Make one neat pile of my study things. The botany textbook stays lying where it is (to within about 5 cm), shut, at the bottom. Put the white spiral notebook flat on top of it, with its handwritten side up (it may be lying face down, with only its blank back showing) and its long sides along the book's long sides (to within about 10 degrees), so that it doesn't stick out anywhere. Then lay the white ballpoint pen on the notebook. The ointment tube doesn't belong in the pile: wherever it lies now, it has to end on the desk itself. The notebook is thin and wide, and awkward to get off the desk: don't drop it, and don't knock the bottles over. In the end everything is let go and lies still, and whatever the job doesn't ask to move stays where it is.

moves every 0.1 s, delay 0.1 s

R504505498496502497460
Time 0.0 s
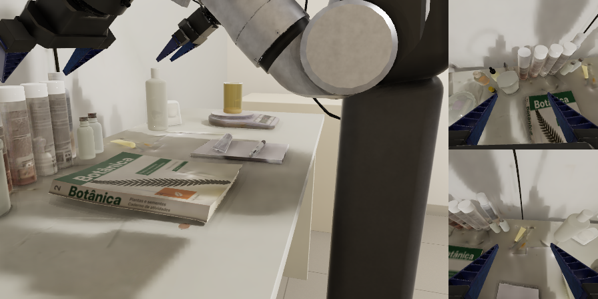C515 R462505494419558513517502598104e566500471 L433508388429560536543497590103e531501346

R508509496492503495460
R512513495488505493469e499497515
R515517494485507490489e499496520
R516519493486507489500
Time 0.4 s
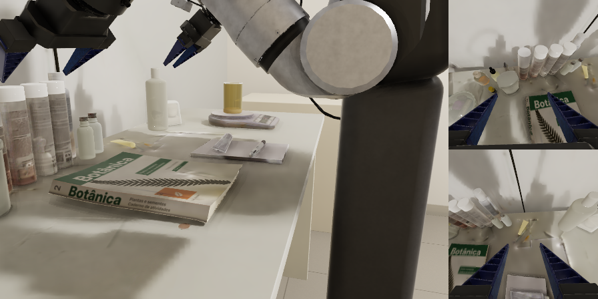C515 R467510492426566509524514596061e565500473 L433508388429560536543497590103e531501346

R514518493487507489500
R515518493487509489500e495497512
R514516493487510489500e498496516
R515517494489511489500
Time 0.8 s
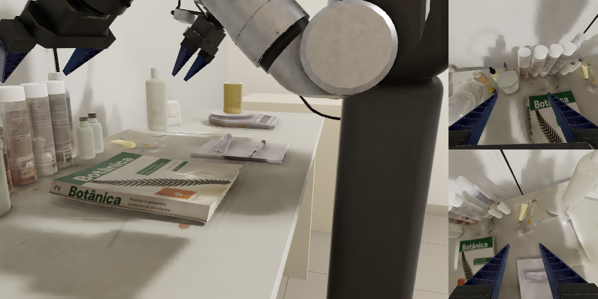C515 R473517489438578503539527588060e562499477 L433508388429560536543497590103e531501346

R514516493490512489500
R514516493490513490500e497497508
R512515494490513490500e505493526
R514516495492513490500
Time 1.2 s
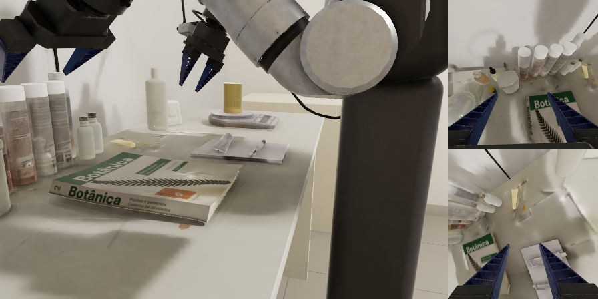C515 R479523487451587501559533573060e561497480 L433508388429560536543497590103e531501346

R513515495493514490500
R512514493492514490500e502489527
R512513495493514490500e500488525
R511513496494514490500
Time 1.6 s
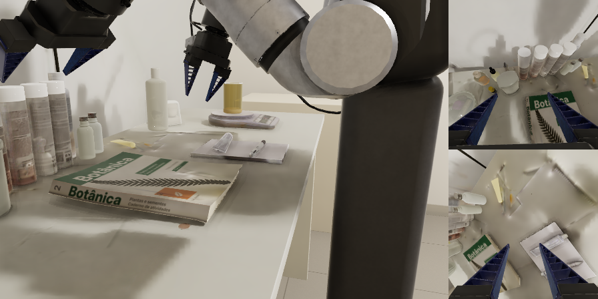C515 R484529484464593499578531554060e562494490 L433508388429560536543497590103e531501346

R511513495494515491500
R511512495495516491500
R512512495496516490500e497490516
R511512496498516491500e496490515
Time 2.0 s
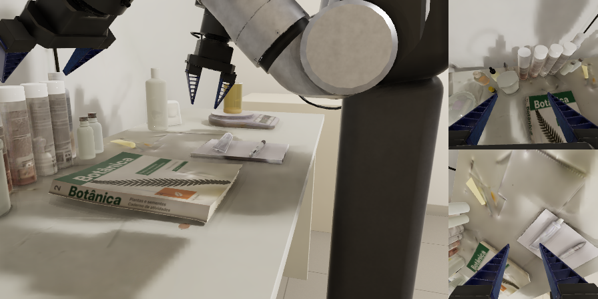C515 R489534483477597498592523531060e561491495 L433508388429560536543497590103e531501346

R510512496499516491500
R511513494499516491500
R512513495499516491500
R513513495499515491500e497494508
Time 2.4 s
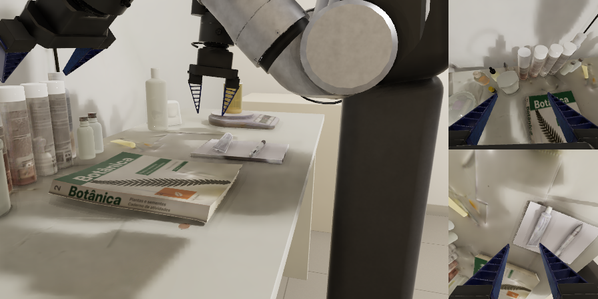C515 R493539481489599500599511506060e559489498 L433508388429560536543497590103e531501346

R511512496499513493500
R508510497500510495500
R507508496500506497500
R507507496e502491512
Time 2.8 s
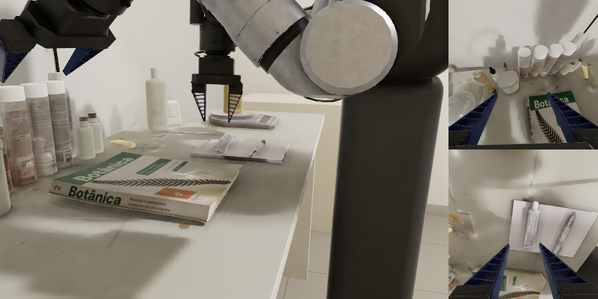C515 R497543479498600501599502489060e559487500 L433508388429560536543497590103e531501346

R506507497499501499500e502488517
R504505500
R503505498500501499500
R504505498
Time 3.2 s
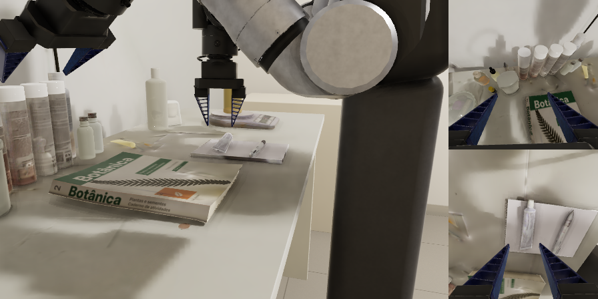C515 R499545479499600500599501487060e560485504 L433508388429560536543497590103e531501346

R505505497500502499500e500488514
R503504497e498484518
hold
hold
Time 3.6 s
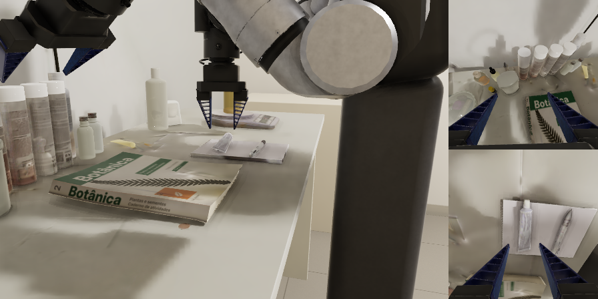C515 R500547478500600500599500485060e560482507 L433508388429560536543497590103e531501346

hold
hold
R503507508500503500500
R506513517500507500500
R506521515500506499500
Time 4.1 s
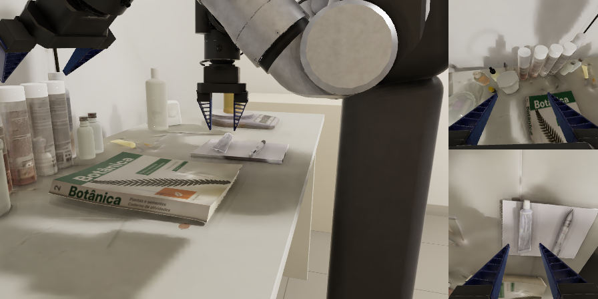C515 R501549479500600500598500483060e560481508 L433508388429560536543497590103e531501346

R502525507e504498503
R501518501e500496504
R502509501
R500503500500500500460
